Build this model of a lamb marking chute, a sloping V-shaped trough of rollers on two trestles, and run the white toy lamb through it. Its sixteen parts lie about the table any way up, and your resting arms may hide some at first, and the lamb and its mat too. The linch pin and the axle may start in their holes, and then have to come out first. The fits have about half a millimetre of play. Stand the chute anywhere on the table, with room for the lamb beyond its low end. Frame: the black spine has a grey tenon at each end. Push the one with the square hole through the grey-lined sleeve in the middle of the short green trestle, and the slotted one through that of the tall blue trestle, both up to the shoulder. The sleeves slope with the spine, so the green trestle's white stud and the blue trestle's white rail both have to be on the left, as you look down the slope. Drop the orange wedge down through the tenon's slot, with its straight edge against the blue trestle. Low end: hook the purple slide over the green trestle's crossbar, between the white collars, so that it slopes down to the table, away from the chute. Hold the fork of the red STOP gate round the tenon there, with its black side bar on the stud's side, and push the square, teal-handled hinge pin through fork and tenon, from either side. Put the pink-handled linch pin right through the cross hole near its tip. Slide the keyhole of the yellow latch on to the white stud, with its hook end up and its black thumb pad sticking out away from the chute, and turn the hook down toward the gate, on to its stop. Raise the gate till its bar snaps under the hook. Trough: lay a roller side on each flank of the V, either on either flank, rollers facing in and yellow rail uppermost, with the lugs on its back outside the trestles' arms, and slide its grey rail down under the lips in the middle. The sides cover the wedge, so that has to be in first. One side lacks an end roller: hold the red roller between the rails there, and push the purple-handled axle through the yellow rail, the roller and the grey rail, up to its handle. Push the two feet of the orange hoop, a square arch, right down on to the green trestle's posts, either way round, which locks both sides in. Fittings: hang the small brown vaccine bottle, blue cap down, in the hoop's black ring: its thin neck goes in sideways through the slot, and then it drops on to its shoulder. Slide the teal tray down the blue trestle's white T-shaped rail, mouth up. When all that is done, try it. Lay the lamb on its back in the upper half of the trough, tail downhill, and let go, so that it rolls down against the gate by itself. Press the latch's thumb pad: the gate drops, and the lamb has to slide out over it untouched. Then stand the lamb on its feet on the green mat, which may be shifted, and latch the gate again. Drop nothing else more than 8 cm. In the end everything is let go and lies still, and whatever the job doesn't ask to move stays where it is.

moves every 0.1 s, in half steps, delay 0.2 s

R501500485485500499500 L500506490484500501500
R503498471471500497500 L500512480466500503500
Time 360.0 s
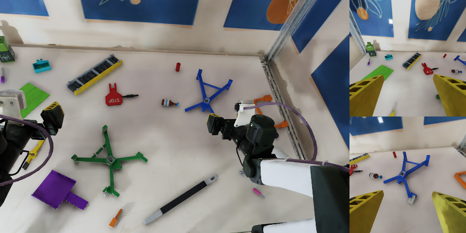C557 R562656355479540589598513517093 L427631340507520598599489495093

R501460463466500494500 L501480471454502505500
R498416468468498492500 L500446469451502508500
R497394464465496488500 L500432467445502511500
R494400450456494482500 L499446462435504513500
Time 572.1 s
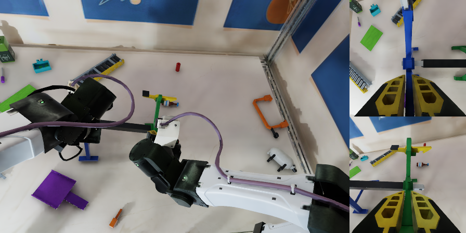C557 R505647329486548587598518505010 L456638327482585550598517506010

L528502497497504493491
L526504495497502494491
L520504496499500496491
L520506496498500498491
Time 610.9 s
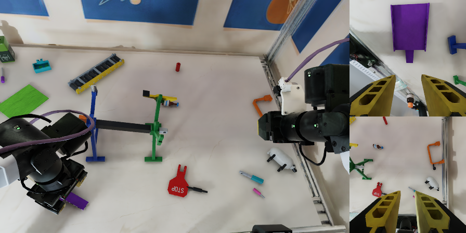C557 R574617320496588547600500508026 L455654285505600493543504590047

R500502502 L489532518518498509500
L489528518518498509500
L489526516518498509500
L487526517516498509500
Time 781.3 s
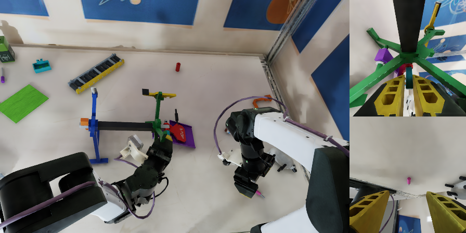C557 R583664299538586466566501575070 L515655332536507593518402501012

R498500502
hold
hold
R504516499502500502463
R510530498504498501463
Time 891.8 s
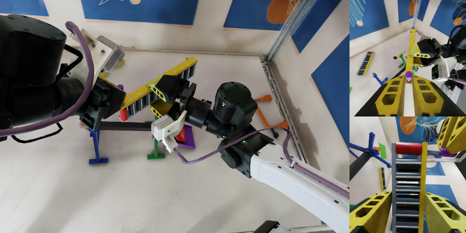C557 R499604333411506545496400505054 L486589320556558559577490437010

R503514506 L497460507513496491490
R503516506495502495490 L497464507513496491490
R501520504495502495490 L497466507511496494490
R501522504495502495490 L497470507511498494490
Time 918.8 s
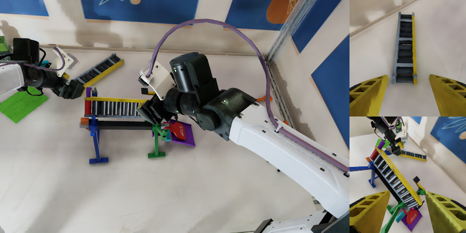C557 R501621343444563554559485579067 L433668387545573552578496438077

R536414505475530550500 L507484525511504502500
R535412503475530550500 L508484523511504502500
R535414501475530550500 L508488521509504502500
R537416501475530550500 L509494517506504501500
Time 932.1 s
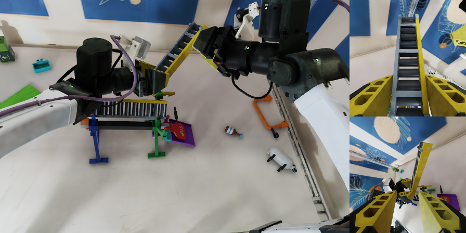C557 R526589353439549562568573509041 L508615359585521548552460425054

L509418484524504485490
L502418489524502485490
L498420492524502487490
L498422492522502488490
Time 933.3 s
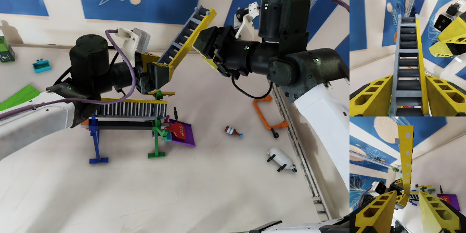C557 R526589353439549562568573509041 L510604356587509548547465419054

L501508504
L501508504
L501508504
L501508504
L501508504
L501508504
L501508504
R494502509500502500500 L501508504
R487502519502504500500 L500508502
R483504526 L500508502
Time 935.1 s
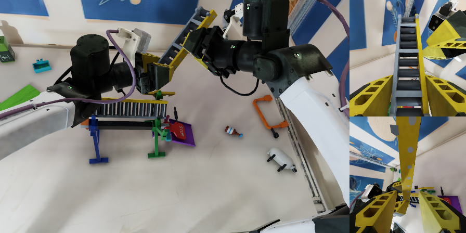C557 R521594357441553561571571507041 L510605356588510547548464420054

R488490521507502507500
R491488518507502507500
R493490516505502505500
R494488513505502505500
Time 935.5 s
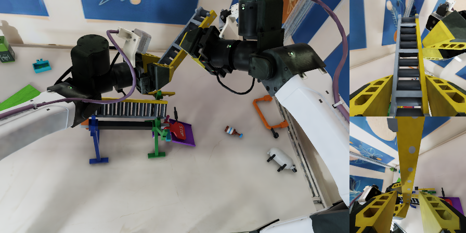C557 R520594358441552561570571508041 L510605356588510547548464420054

R496488511505502505500
R496486511505502505500
R496486511505502505500
R496488509505502505500
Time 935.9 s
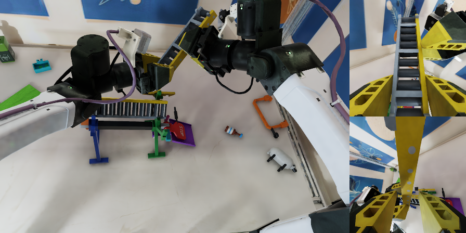C557 R520595359441552561570571508041 L510605356588510547548464420054

R497490507505502503500
R499494504
hold
hold
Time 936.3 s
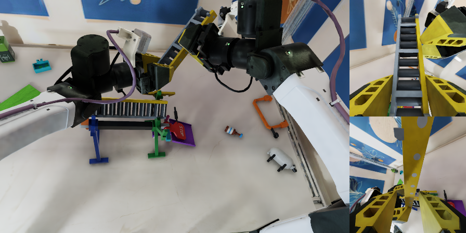C557 R519593360440550563569572509041 L510605356588510547548464420054

hold
hold
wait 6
R500504498498500500467
R500504498498500500467
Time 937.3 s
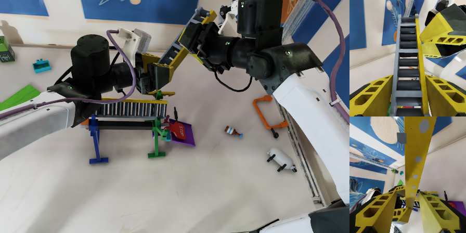C557 R519593360440549563569572509041 L510605356588510547548464420054

R497500496500498502484
R495500497500496502488 L502504498
R495500497500496502488 L502504498
R495500497500496502488 L502504498
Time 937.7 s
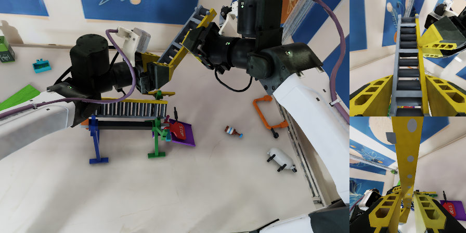C557 R520593360442550564569572507020 L510604357587509548548465419054

R495500497 L502504498
R495500497 L502504498
R497500496 L502504498
R497498496
R497498496
R497496494
R497496494
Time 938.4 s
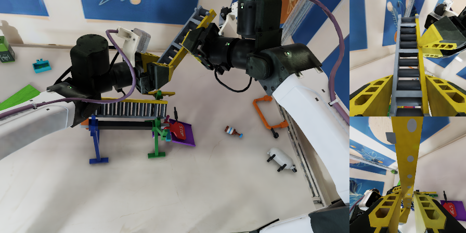C557 R520594361441550564569572507020 L510604357587510548548465420054

R497496494
R497496496
R497496496
R497496496
R497496496
R497496496
R497496496500498500514
R497496496500498500508
R497498496500500500505
R507498505502506498500
R507498505502506498500
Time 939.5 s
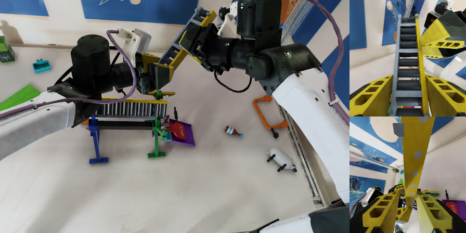C557 R519594360439549562568573509028 L510605357587510548548464420054

R507498505502506498500
R507498505
R502502502502504498500
R500508500502502498500
R498508500
R498508500
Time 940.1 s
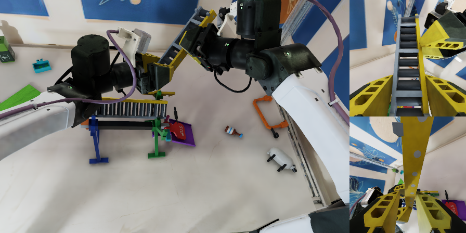C557 R519594360439550562568573509028 L510605357587510548548464420054

R500506500
R500504500
R500504500
R500504502
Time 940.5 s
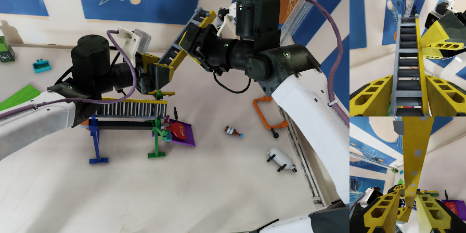C557 R519594359440550562568572509028 L510605357587510548548464420054

R500504502
R500504502
R500504502
hold
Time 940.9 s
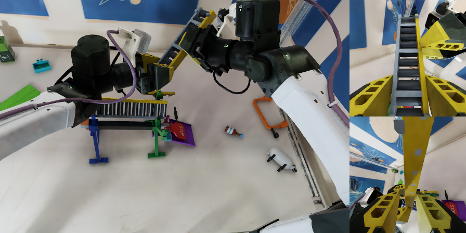C557 R518594359440549563568572509028 L510605357587510548548464420054

hold
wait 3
R500504500498500500472
R500504500498500500472
R498500498498498500482
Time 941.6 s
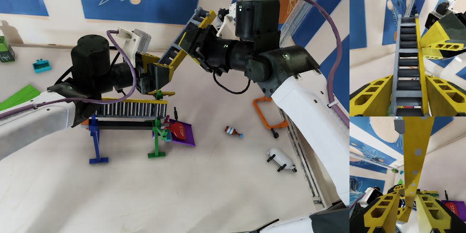C557 R519595360441550563569572508018 L510605357587510548548464420054

R498500498498498500482
R498500498498498500482
hold
R498500498
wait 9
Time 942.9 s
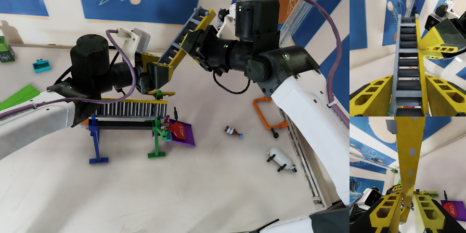C557 R519594360441550563569572508019 L510604357587510548548464420054

hold
hold
L502500500500500500521
L502502500500500500521
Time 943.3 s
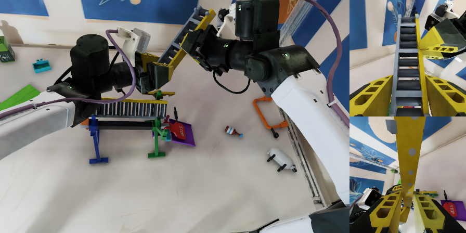C557 R519594360441550563569572508019 L510604357587510548548464420054

L498502502498498500514
R506490509506506501490 L488508512494494501500
R508488511508506500490 L487508515494492501500
R508488511508506500490 L487508515494492501500
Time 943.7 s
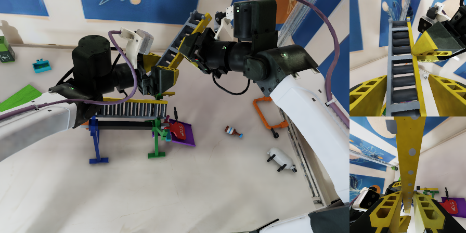C557 R517596358438552559568573508019 L512603355589508545545466417074

R508488511508506500490 L490508512494494501500
R508488511508506500490 L490508510494494501500
R506488511508506500490 L492508510494494501500
R505490507506506501490 L493508507494496501500
R505494503 L495506505496496501500
R504498499 L497504505
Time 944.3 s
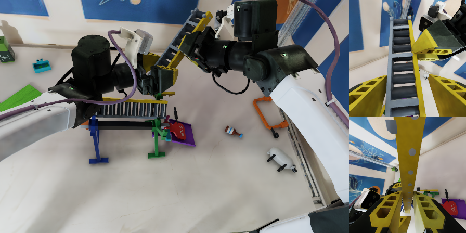C557 R518595360439550561569572509019 L511604355589509546546466418074

R501498496 L496502503
R501496494
R501494494
R501494494
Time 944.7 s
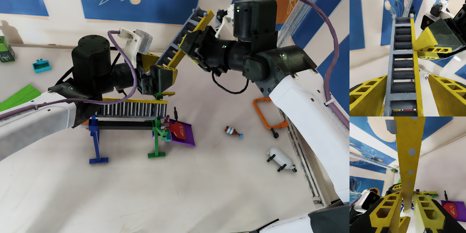C557 R518595360440550562569572509019 L511604356588510547547465419074

R501496494
R499496496
hold
hold
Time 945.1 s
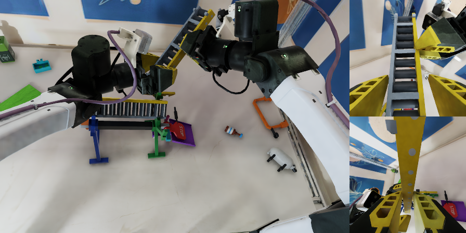C557 R519595360440549563569572509019 L511604356588510547547465419074

hold
L484500493
L467498486500504500500
L444500474500504502500
L432494462503504504500
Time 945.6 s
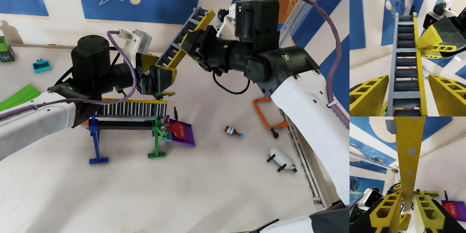C557 R519594360440549563569572509019 L509606356587511548548464420074

R500510492499494484490 L432492444504502509500
R503518485500492469490 L431496440503500516500
R505518485502490467490 L453502448503502516500
R501516485503488463490 L457498447505500515500
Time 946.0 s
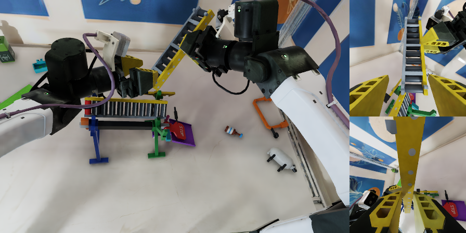C557 R518594358441552562571569510019 L495604350584513552553466423074

R500520488503488461490 L456500443505500517500
R496520489504486456490 L445496437505496517500
R489522486505482450490 L458490451507498515500
R489526484503480442490 L473496466506498511500
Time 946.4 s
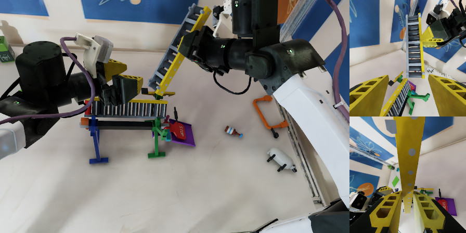C557 R517592355444556561578560518019 L488602343582517554557470423074

R491526483503480442490 L468516463503498516500
R495528485504482444490 L452532452502494520500
R504532487500486449490 L445528447504492522500
R504534489501486451490 L444524444508494521500
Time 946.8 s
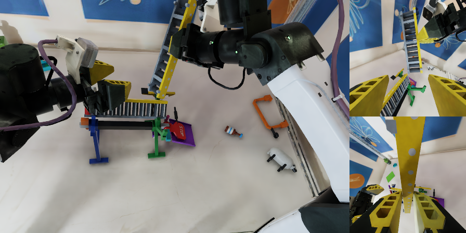C557 R512589352449562559586542529019 L482600337580519557560475424074

R500532490501486451490 L444536444510494520500
R500532490501486453490 L447550447508494519500
R498532490501486453490 L452560450506496519500
R500536490503486453490 L454562454507496517500
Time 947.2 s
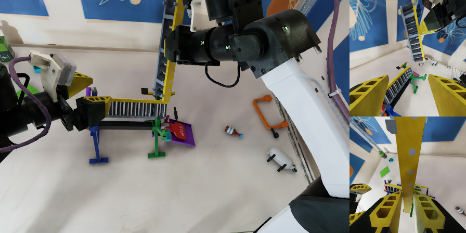C557 R510587349455567559589527538019 L472602327575522562566484426074

R500536492503486453490 L459564457507498515500
R498538492503486453490 L461570459505498515500
R497536496503486453490 L466570460505500513500
R499538496503486453490 L468572459503502514500
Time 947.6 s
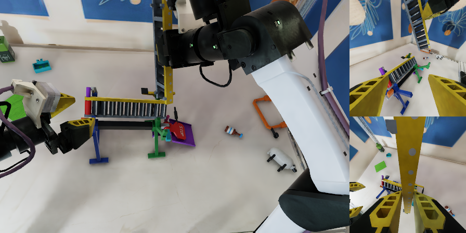C557 R507587346460571559588512545019 L463611321570525567571491430074

R499542494503486453490 L469576457502502512500
R501544494503484453490 L471574457500504512500
R499544494505484452490 L473578454500504510500
R495544495507482450490 L473576456500504510500
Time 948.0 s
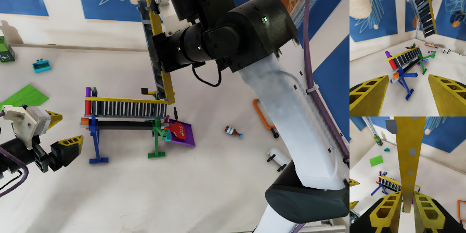C557 R504588345466573559585497553019 L455623315564528572575495434074

R493548495508482447490 L473578456500504510500
R498546498507486454490 L483560465500506508500
R496552499507484450490 L499536474499510504500
R494556499510482447490 L513516481500514502500
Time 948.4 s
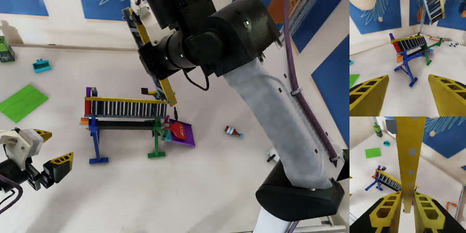C557 R500589342470574560578482560019 L448633310558530576579500439074

R489568496511478441490 L516510487498514500500
R486574492511476439490 L514510487498512500500
R487578496513476439490 L512510489498510500500
R486572501515478440490 L512510489498510500500
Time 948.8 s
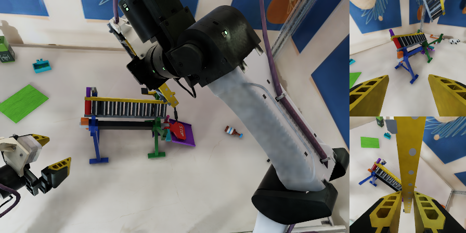C557 R497594339477576561565465567019 L448634309559530575578501438074

R486572501517478442490 L511510492498508500500
R486568501517476442490 L507508493498506498500
R486572501517476442490 L505506495
R488566500519476441490 L502504498
